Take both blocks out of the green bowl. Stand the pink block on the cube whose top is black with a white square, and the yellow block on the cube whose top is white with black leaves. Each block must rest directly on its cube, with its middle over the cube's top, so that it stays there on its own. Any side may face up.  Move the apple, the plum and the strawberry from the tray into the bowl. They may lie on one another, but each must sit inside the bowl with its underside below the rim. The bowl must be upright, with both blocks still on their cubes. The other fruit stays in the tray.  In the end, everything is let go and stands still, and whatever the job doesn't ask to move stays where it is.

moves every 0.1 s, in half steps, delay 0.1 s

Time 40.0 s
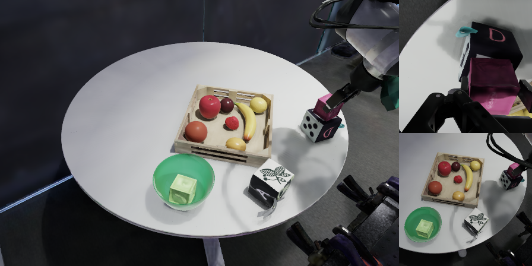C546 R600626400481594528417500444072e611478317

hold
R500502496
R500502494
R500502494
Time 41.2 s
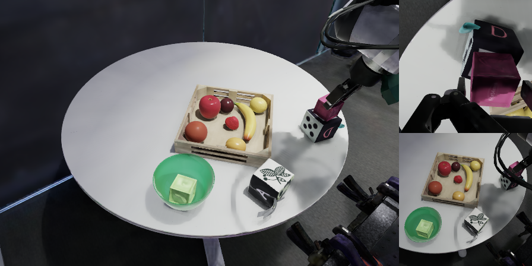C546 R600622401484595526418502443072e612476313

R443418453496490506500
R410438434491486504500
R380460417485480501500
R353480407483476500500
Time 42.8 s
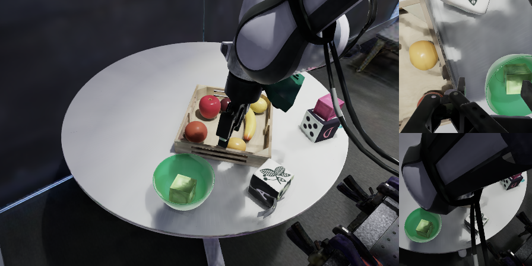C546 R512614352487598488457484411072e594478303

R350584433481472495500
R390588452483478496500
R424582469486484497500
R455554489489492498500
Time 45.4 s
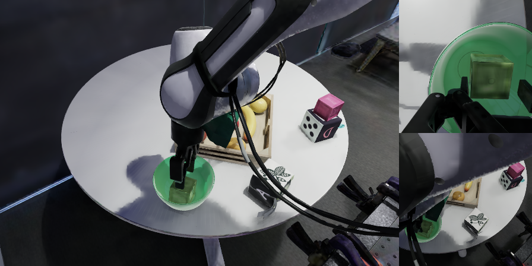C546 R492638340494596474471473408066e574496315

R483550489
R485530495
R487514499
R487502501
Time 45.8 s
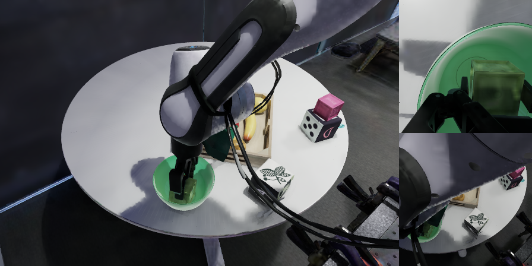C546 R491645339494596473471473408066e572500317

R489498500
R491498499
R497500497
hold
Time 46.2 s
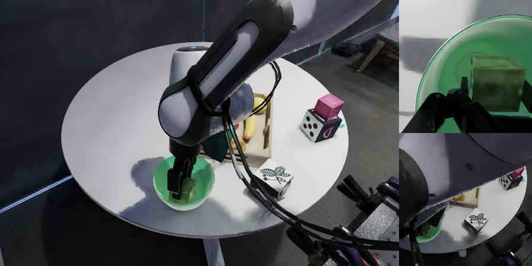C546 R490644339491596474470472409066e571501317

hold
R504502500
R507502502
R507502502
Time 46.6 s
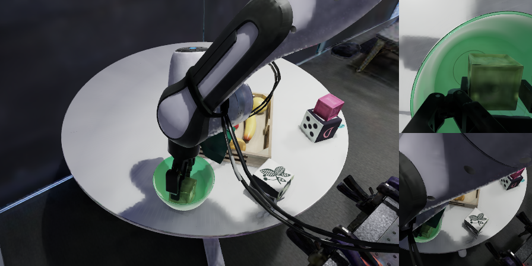C546 R489644339491596474471472409066e571501317

R507502502
R504500500
hold
hold
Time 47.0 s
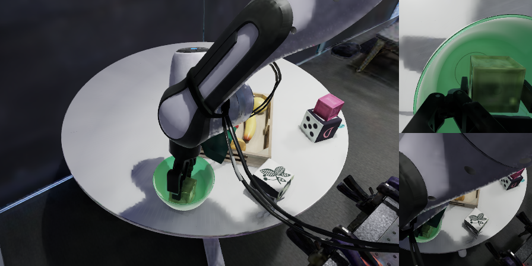C546 R490645339492596474470473408066e571501317

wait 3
R502498499500500500460
R502498499500500500460
R502498499500500500460
R500498500500500500460
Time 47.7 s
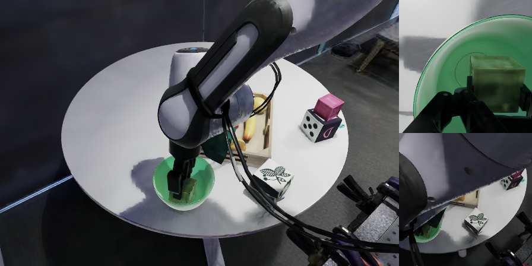C546 R490645339491596474470473408050e571501317

R502500499500500500460
R502500499500500500460
R502500499500500500460
hold
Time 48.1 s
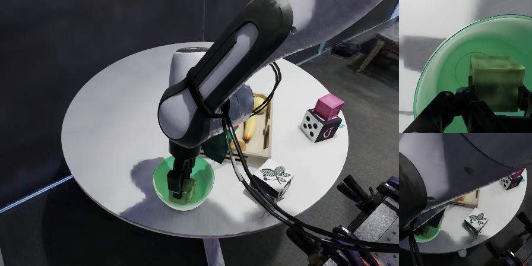C546 R490644339491596474470473408050e571500316

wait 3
R502474499
R499450498
R513400499502500499490
R526358501503500497490
R572348502507502491490
R614352506512504487490
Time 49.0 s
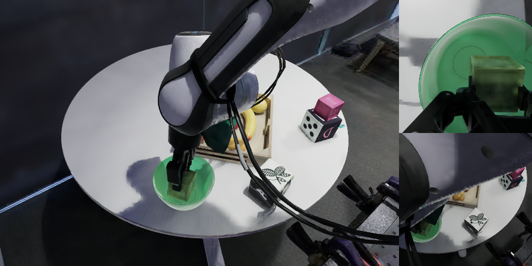C546 R491631340490597476471474408049e577492312

R657396508517504483490
R687438507521504481490
R700470507522504479490
R698488508523504481490
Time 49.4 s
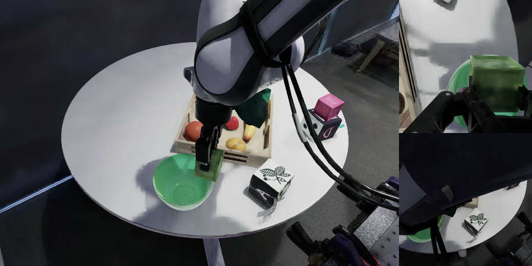C546 R514619343497599484469484406049e591479303

R686494510524504484490
R676496512523504487490
R637500510520504490490
R602502508515502494490
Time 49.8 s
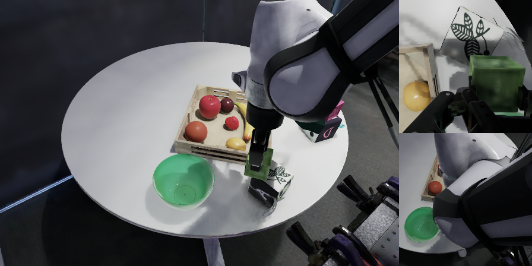C546 R541621344505600493467495406049e601473297

R555498509512502498490
R523494510508502499490
R505490513506502500490
R498488516
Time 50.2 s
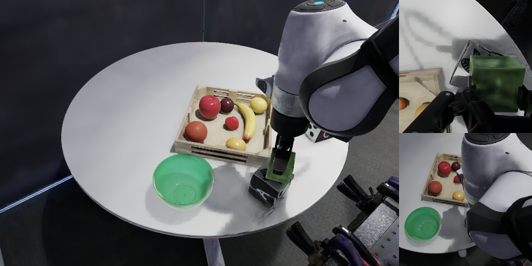C546 R548622343506600495466497406049e605471295

R496488519
R496488519
R498490516
R495492510
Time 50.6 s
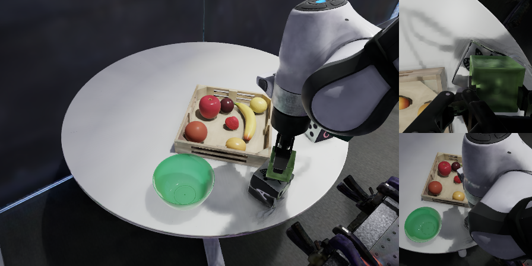C546 R548621344506600497466499406049e606471295

R496496506
R494498502
R496500500
hold
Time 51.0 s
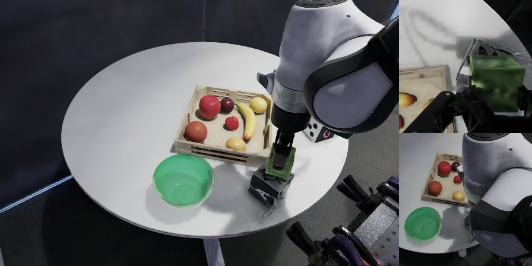C546 R548620345505600498466500406049e606471295

hold
hold
R502504499
R502504499
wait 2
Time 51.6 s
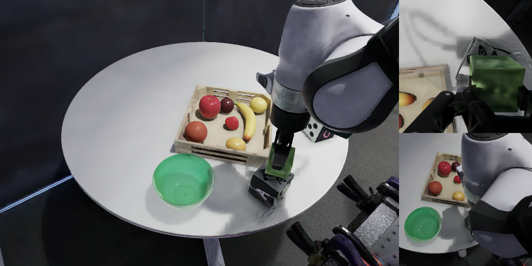C546 R548620345506600498466500406049e606471295

hold
hold
hold
hold
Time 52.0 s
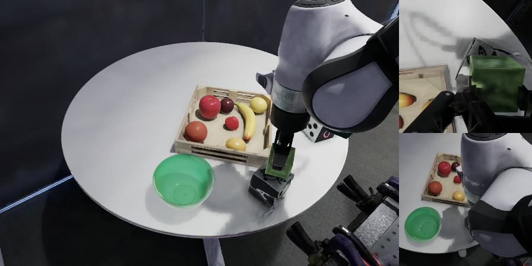C546 R548621345506600497466500406049e606471295

hold
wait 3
R498512501
R494526502501500504490
R494534502
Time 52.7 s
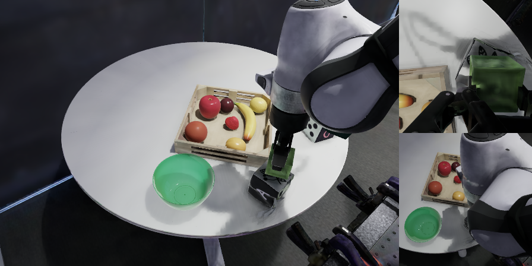C546 R548622345506600497466499406049e605471296

R494536502
R494528502
R494516502
R493508505
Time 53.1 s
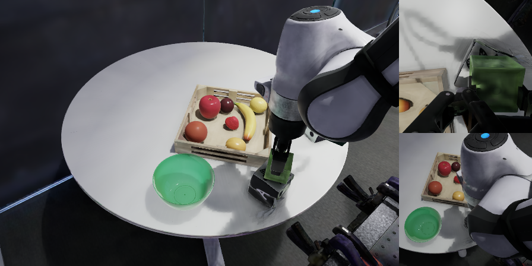C546 R548626345507600497466499406049e602472298

R493502505
R493500505
R494500502
R496502501
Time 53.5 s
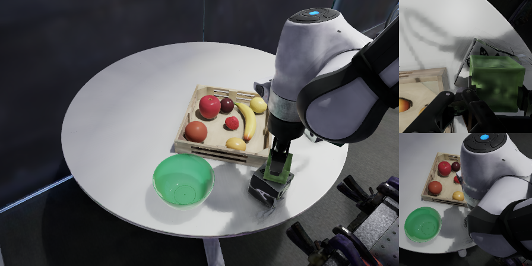C546 R547626345506600498466500406049e602473298

hold
hold
R503502497
R503500497
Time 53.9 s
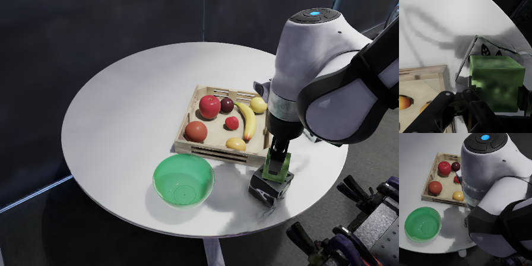C546 R547626346505600498466500406049e602473298

R503500497
hold
hold
hold
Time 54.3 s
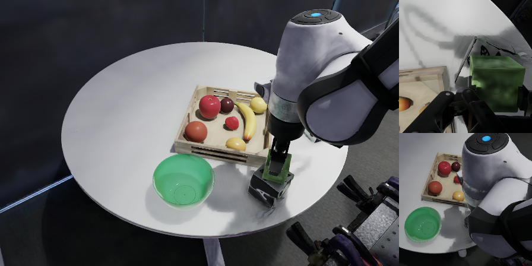C546 R547627345505600498465500406049e602473299

hold
hold
R500496500500500500539
R499496498500500500539
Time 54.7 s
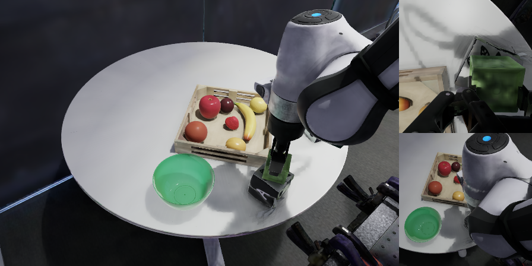C546 R547627345505600498466500406049e602473299

R499496498500500500539
R500496500500500500531
R500496500500500500521
R500496500500500500512
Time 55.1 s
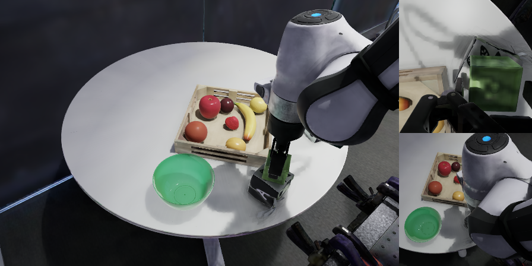C546 R547627345505600498466500406086e602473298

hold
hold
hold
hold
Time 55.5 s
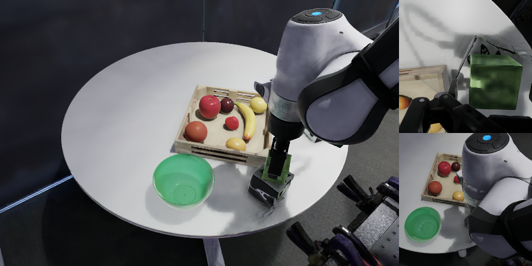C546 R547626345504600498466500406088e602472298

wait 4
R500476504
R495452510
R475436557501502502500
R451428600504504505500
R431452644504506505500
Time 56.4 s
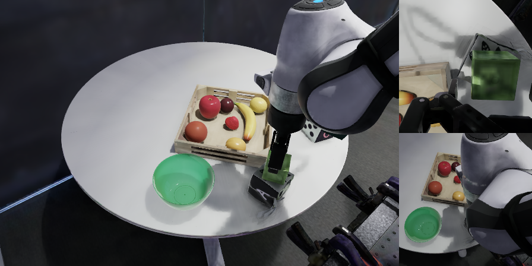C546 R545619350503600499465500406088e604472297

R423482669504508505500
R417514680503508503500
R410540684503508501500
R406556686502508499500
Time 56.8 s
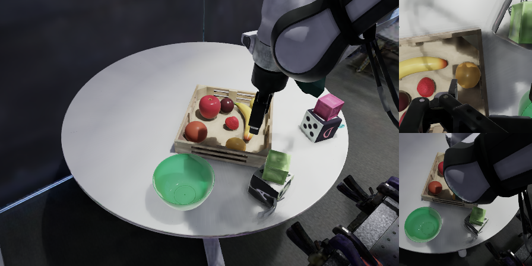C546 R536612370498600502462501408088e602474302

R403560689502506499500
R402564690503506501500
R402566692503506501500
R405582682503506501500
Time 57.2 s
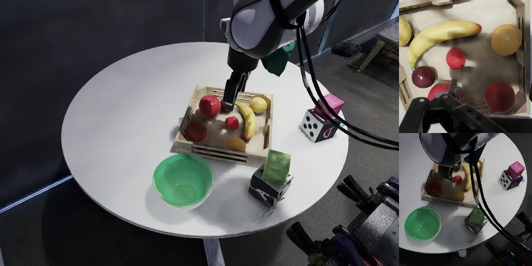C546 R523616398496600505457502410088e590487318

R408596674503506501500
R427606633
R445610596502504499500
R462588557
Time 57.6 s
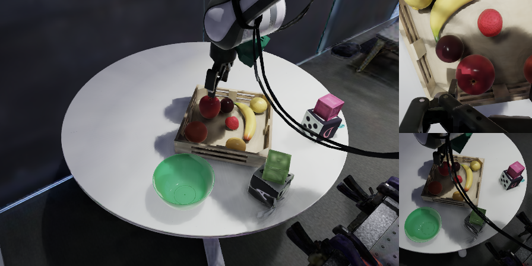C546 R513625418494600506454503411088e582502330

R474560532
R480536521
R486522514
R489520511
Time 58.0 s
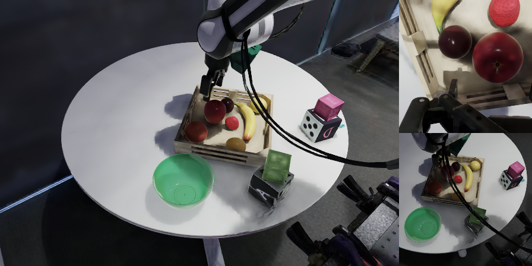C546 R511630421494600506454503411088e579509333

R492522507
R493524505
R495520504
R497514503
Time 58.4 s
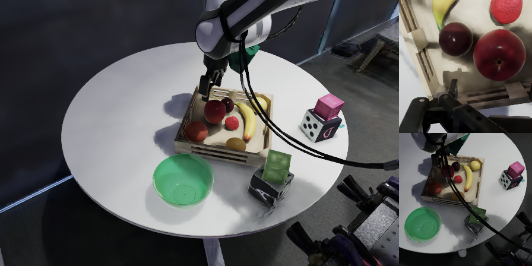C546 R510631421494600506454503411088e579510334

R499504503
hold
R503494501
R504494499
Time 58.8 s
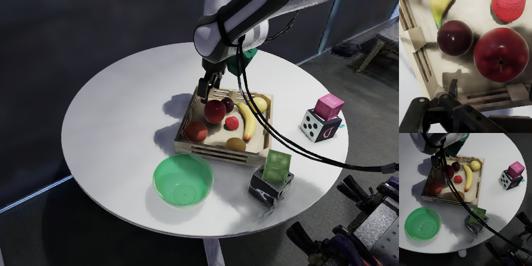C546 R510633422494600506454503411088e578512334

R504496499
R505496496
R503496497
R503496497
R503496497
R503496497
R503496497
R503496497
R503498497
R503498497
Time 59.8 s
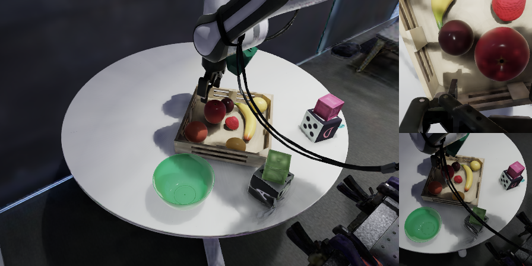C546 R510633422495600506454503411088e578512334

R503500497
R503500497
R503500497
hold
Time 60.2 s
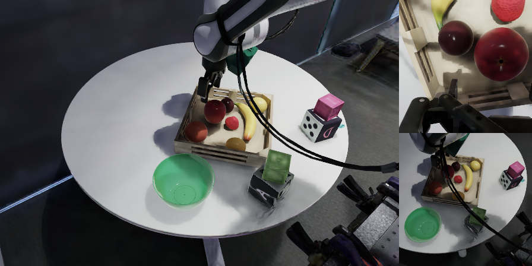C546 R510632422495600506454503411088e578512334

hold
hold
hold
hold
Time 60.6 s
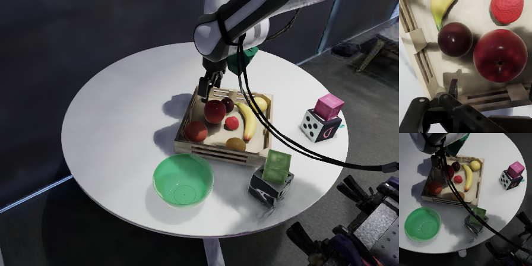C546 R510632421495600506454503411088e578511334

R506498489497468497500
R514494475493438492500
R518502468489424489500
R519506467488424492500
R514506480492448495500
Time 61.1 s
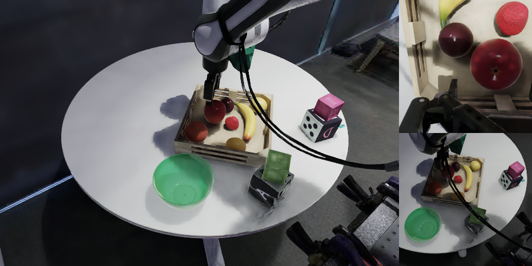C546 R512633417500600503483502401088e579511334

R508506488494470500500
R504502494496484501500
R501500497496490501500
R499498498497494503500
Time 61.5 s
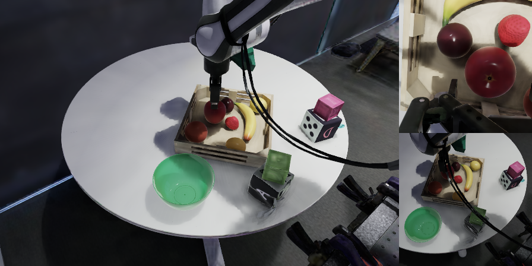C546 R514634416501600501494501400088e580510335

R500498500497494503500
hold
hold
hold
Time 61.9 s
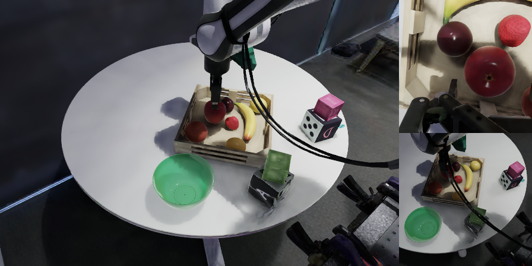C546 R514633416500600500496500400088e580510335

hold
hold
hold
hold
